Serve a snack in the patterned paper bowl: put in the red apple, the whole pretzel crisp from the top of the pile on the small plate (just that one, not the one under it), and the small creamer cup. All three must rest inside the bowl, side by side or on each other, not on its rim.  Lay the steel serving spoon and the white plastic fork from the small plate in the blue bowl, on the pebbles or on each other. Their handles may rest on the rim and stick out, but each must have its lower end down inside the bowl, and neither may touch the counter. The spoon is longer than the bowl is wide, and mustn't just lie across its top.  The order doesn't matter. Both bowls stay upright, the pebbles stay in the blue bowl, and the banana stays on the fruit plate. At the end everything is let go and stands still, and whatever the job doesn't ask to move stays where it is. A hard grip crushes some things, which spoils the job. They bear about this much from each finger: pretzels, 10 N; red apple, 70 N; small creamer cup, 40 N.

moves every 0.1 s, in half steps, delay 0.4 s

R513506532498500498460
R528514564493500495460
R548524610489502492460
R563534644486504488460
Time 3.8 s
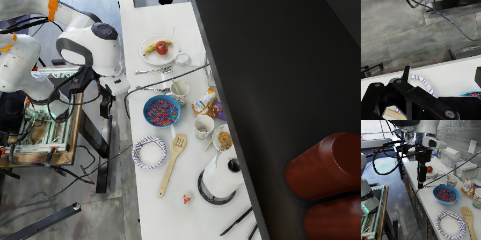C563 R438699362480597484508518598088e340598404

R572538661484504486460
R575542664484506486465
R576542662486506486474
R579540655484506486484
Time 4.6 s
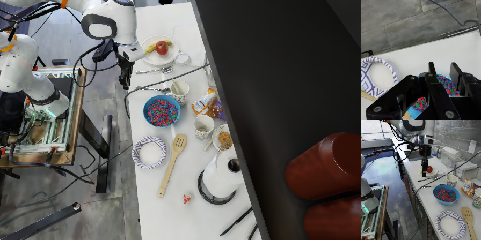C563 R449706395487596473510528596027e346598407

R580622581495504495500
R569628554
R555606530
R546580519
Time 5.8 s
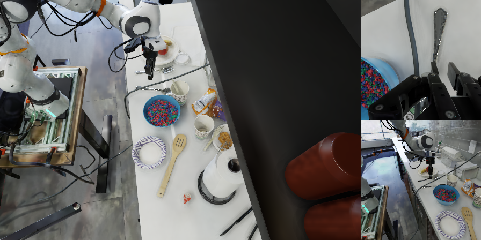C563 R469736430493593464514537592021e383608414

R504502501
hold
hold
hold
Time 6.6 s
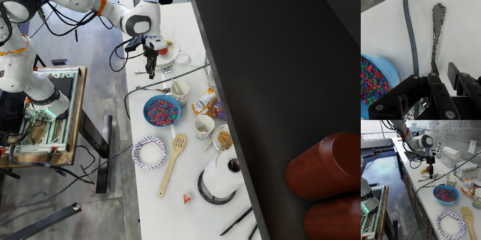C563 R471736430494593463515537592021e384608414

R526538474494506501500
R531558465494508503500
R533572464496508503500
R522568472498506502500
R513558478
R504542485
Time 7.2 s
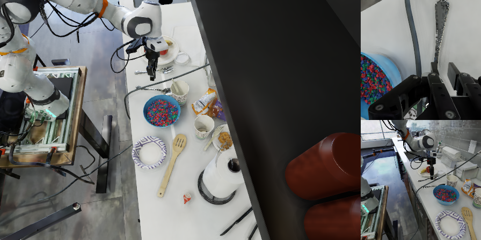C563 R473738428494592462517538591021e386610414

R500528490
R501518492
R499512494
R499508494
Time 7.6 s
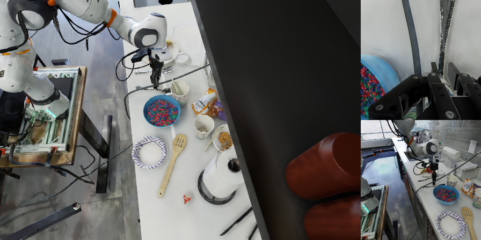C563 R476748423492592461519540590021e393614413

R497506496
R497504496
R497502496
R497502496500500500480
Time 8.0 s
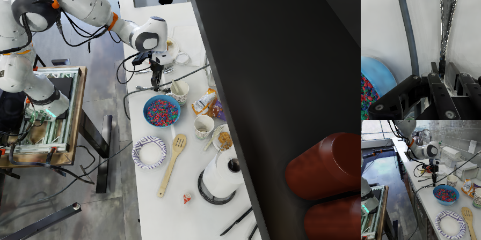C563 R476751422492592461519540590021e395616413

R497502496500500500480
R498502498500500500483
R498502498500500500491
R498502498500500500491
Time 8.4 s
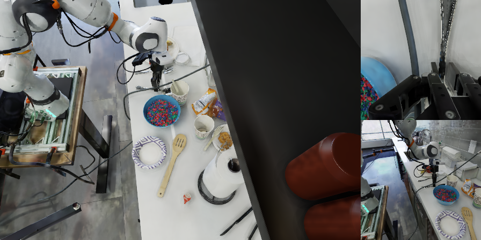C563 R476751422492592461519540590019e395616413

R498502498500500500491
hold
hold
hold
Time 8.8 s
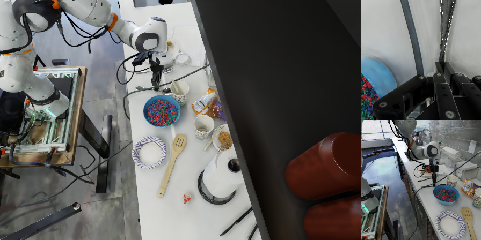C563 R476752422492591460519540590009e395616413

R496502501
R498486512
R498468525
R495452559
R492434590
R490402591
R487376583
R488366553
R488366526
R487390510
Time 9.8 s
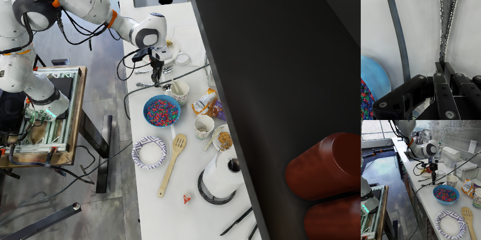C563 R476749429493592461518539590009e394615414

R485410504501500506491
R483440507501498508491
R483460509501498508491
R483472509502498510491
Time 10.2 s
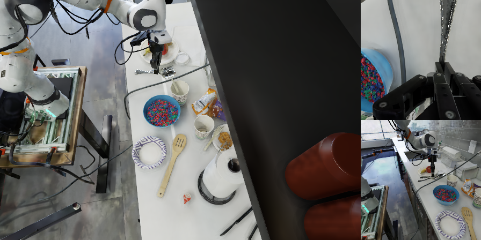C563 R477734437495592460521540589009e388612416

R483476509502498510491
R485476510502498510491
R485474510501498508491
R489476510501498506491
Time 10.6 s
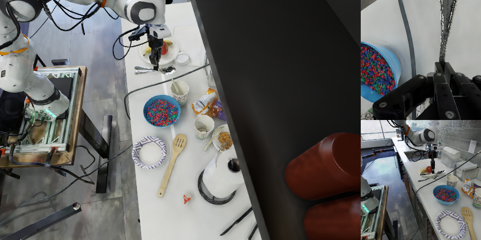C563 R477727436495592460522540589009e385610416

R493482507
R495488505
R498496500
hold
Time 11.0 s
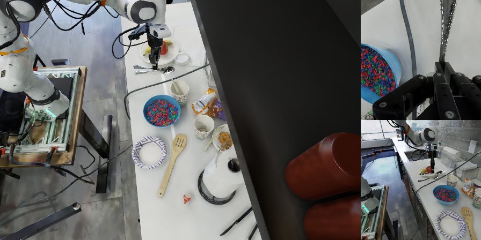C563 R475726437492592461520540589009e385609416

R500504498
R500504498
R500504498
R500504498
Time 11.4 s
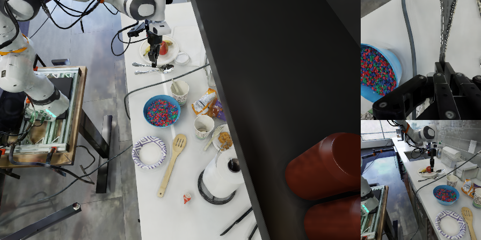C563 R475724438492592461519540590009e384609416

R500504498
R500504498
R500504498
R500504498
R501468494
R501432492
R499406445504498510491
R500390401505498519491
R500416350509498529491
R502450321510500535491
R502502321512498535491
R504540335509498533491
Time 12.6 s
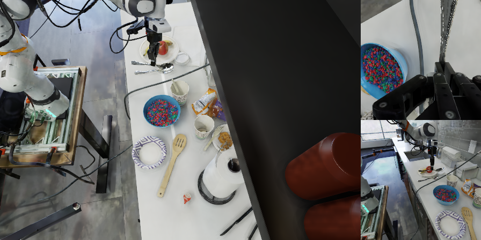C563 R474717434489591460518541589009e382608415

R509586379508498523491
R515618417504498515491
R521626454503498506491
R524620472
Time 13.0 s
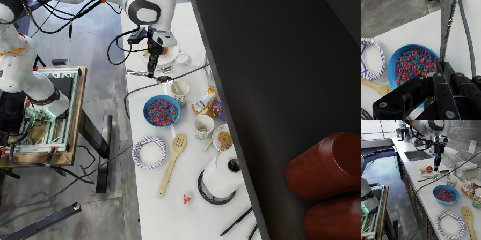C563 R473709407475590464511540591009e380607409

R520594483
R517570489497496496491
R517548491497496494491
R517538493497498494491
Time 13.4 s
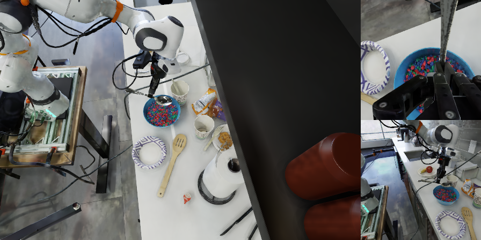C563 R472724393466588467509538592009e388611406

R515524494495500495491
R515516492495500495491
R515510492495500493491
R517508493495500493491
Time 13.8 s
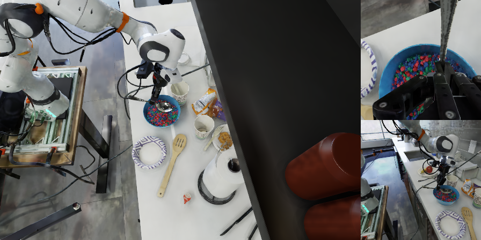C563 R473735392465588468507537593009e394614405

R515506494495500493514
R515506494495500493512
R512506496497500494512
R506508499
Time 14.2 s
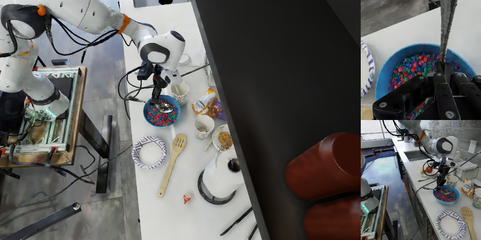C563 R473737392465588468506537593009e394615405

R502506500
R500504500
hold
hold
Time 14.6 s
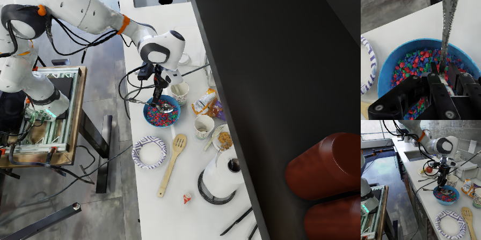C563 R475737391467588466507538592022e395615405

hold
hold
hold
hold
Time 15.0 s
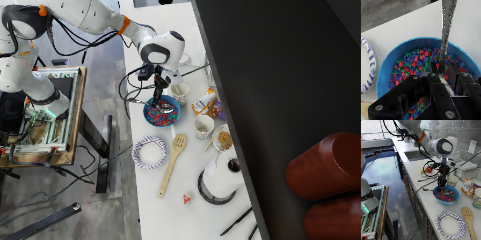C563 R475738391467588466507538592022e395615405

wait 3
R508472511
R517446520
R525396516
R526354510
R543360487504534489526
R558386471512566474526
R583424446518598461522
R602454427519616452513
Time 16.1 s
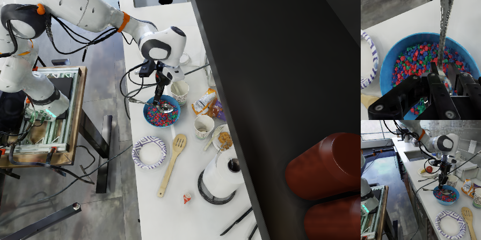C563 R478732392469588465508539592022e394614405

R621470420520624448500
R633478422520626446500
R641486429519628444500
R644490435519628444500
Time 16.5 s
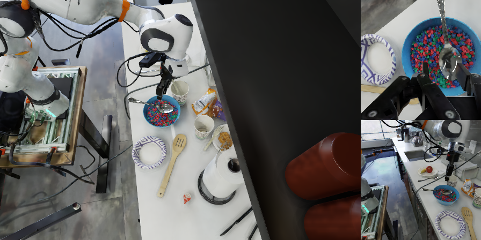C563 R487715387474594478543531585045e391612403

R642498441520630450500
R641506445521632456500
R642518451524634472500
R643530455530636485500
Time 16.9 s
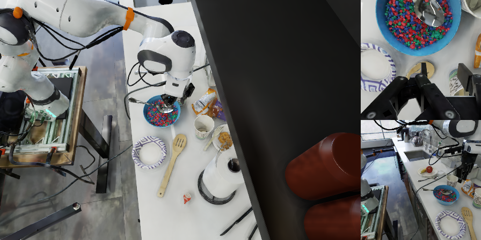C563 R505710373498600497591503541047e393614397

R646540463531632493500
R647548469532626497500
R632550479528608500500
R618544489525594502500
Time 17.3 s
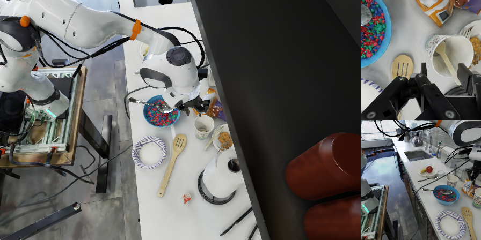C563 R523711363520598501594481473047e398619394

R595532499519570503500
R578522506514552502500
R555510514510530500500
R537504518506516501500
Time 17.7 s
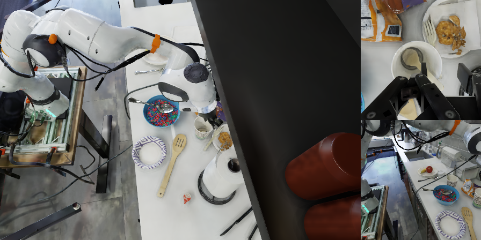C563 R540717355524597502558487419047e411634391

R524498521504506501500
R514496522
R510496523
R506498523
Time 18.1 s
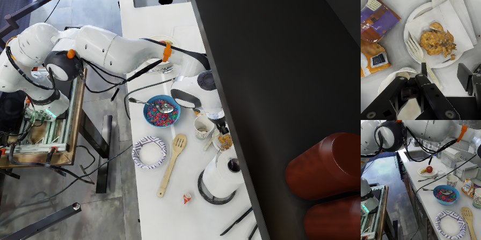C563 R549721353525597501533493406047e418648389

R507498519
R506496515
R506496509
R503496504
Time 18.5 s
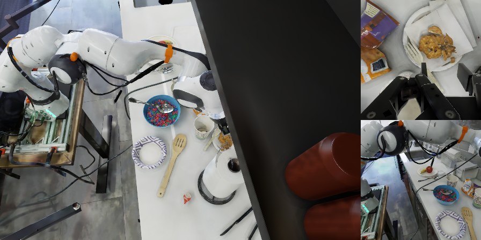C563 R551721353525597502531494405047e420652388

hold
R497498496
R497500496
hold
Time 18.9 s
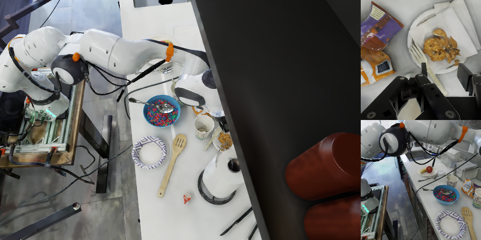C563 R552721356524597503532495405047e420653389

hold
hold
R487494484497482496478
R477488467494466491478
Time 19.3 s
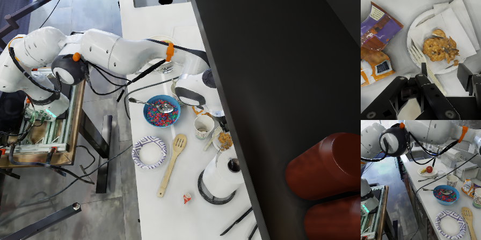C563 R552721356524597502532494405047e421654389

R456480440489438483482
R439470425488420478491
R427470433488410476500
R421476446488408476500
R417512475491432483500
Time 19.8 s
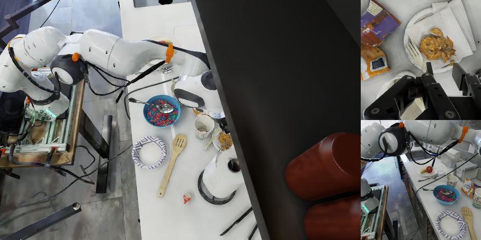C563 R551721352526597502539491408029e419652388

R414544495494458489500
R419572515495476493500
R423586524497484496500
R433574527497488496500
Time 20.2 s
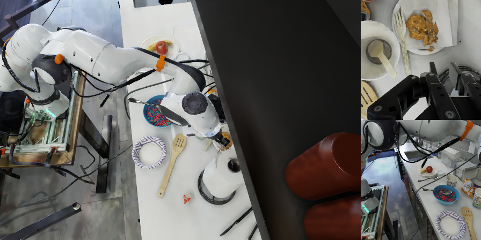C563 R544718337534594508570480431025e413642382

R443554523497492496500
R458522519497492496500
R471500519497492496500
R481486519497492496500
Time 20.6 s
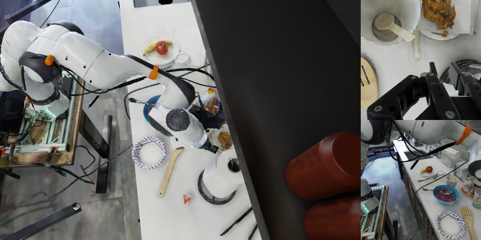C563 R535729335536593511576478439025e409637380

R487484518497492494500
R488486516497494494500
R488490516497494494500
R486494514498494498500
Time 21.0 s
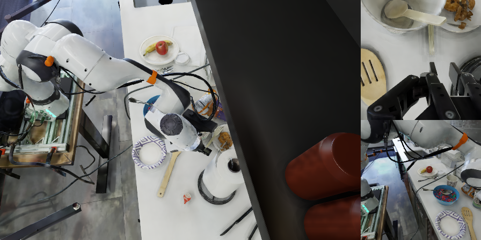C563 R530736335535593511577478440025e408635380

R487500510
R491504506
R494506501
R498506498
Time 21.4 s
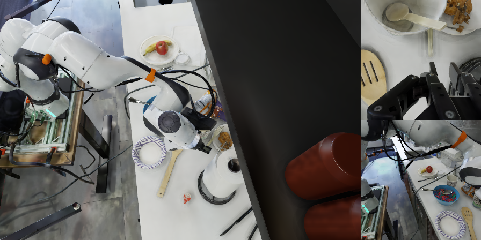C563 R530734336537592511577476441025e407633380

R501504496
R504502497
R504500497
R506500497
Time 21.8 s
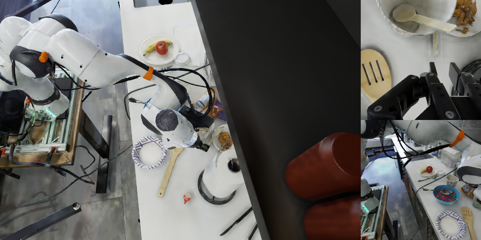C563 R528734338537592511578476442025e406631380

R504500497
R504500497
R506500497
R506500497
R504500497
R504502497
R504502499
R502504500
R502504500
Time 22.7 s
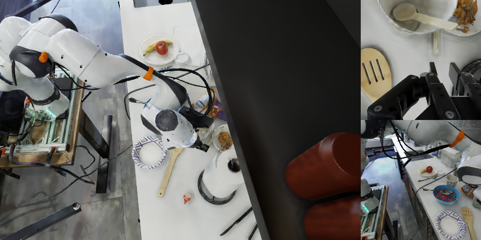C563 R528734337536592511578476443025e406631380

R502504500
R502504500
hold
hold
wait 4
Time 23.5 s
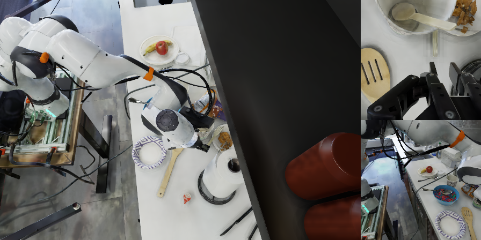C563 R528734337537592511578476443025e406632380

R507524507
R514548512502498500500
R523568515
R531578515
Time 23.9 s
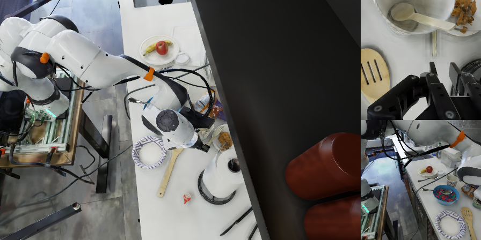C563 R529734337537592511578476443025e406632380

R536568508
R535556505
R533538501497498494500
R529526502497498494500
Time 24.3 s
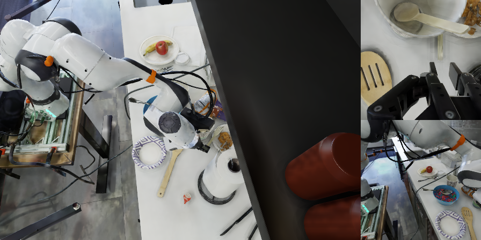C563 R529740339535593512579478443025e408635380

R524518500497500494500
R520512499497500494500
R516508499497500494500
R514504500
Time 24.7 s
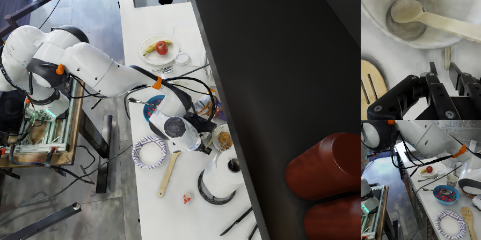C563 R532749340534593513579479443025e412641379

R512500500
R510500500
R510500500497500494476
R510500500497500494476
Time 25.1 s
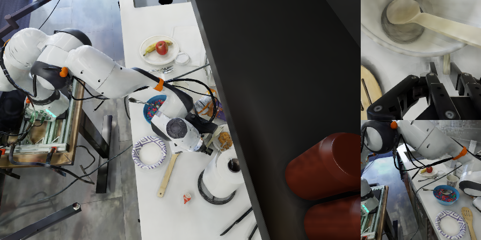C563 R533751340534593513579478443025e413644379

R506500501499500496480
R502502502500500498490
R500500502502500498491
R500500502502500498491
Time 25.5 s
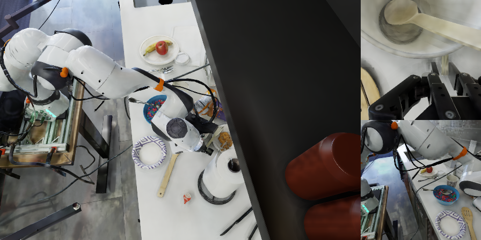C563 R534751340535593512579477443016e413644379

R498500500500498500491
hold
hold
hold
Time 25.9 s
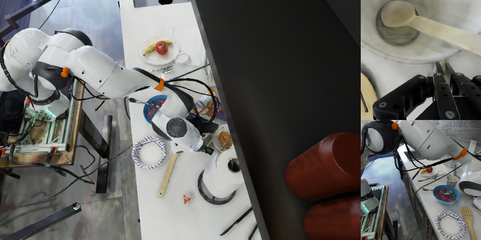C563 R535751340536592511579476443010e413644379

hold
R496472501
R494446501500502500491
R495394497500508500491
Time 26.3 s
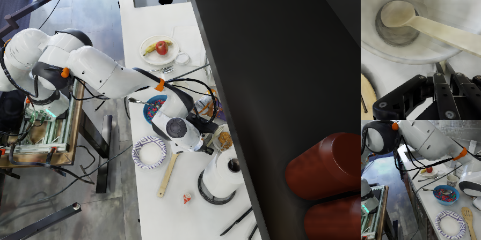C563 R535751340537592512579476443010e413644379

R495348493500516502491
R487330496503516506491
R482332501503512508491
R478368503501508508491
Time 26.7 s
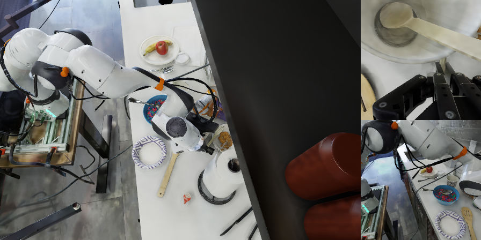C563 R536749340538592511579474444009e413643379

R478406501501506508491
R478452500499506508491
R479482497500506510491
R481498497500506510491
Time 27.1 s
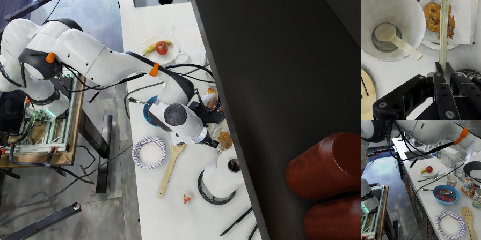C563 R538725339540591510576473440009e409635382

R481500497500506510491
R483500497499506508491
R485498496499506508491
R488496498499504506491
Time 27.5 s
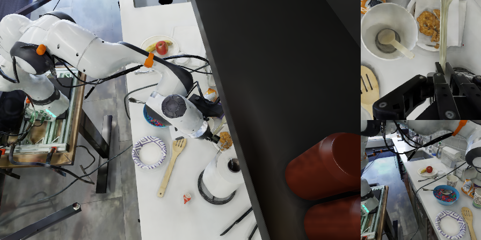C563 R537716340541591510575473440009e406630383

R492494499
R494494501
R498494500
hold
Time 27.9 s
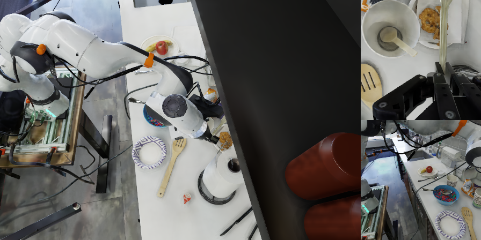C563 R536717339538592510575475439010e406630383

hold
hold
hold
R493472507
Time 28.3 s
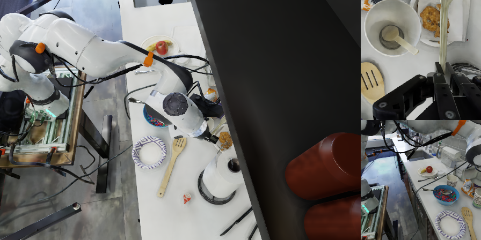C563 R535716339537592509575476438010e406630383

R488442512
R477438524494468503491
R469446531491438507491
R462470540487412510491
R463490544485398508491
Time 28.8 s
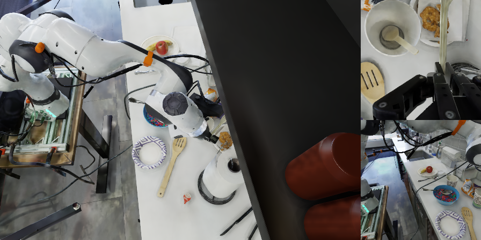C563 R535715339537592509575476438010e405629384

R463504544485392508491
R461508547485390508491
R461508549487388508491
R463506548487388506491
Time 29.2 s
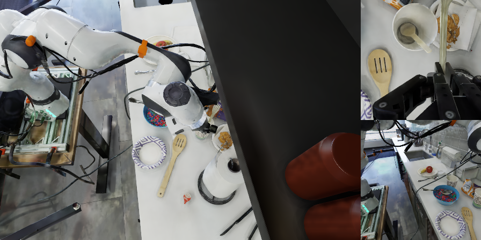C563 R529707345529595514590478463010e403626384

R465506548487388506491
R465506546487386506491
R464508544487386508491
R466510542487386508491
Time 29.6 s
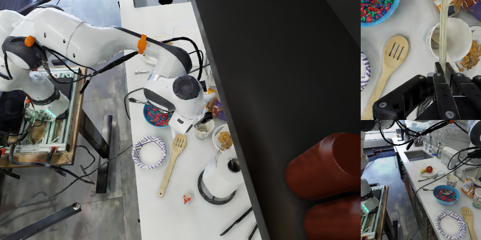C563 R522708352513598517597485517010e402626384

R465522546489398508491
R461534549491410506491
R455570550494438503491
R451598548498462500491
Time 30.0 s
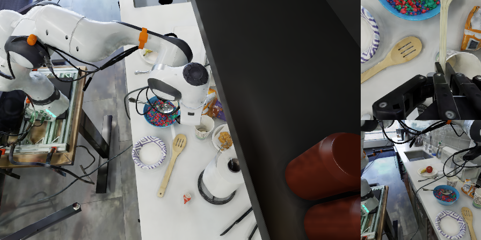C563 R515710359498599512574493567010e403625386

R461606537499478496491
R472604527501486494491
R484578515501490494491
R495556509503492491491
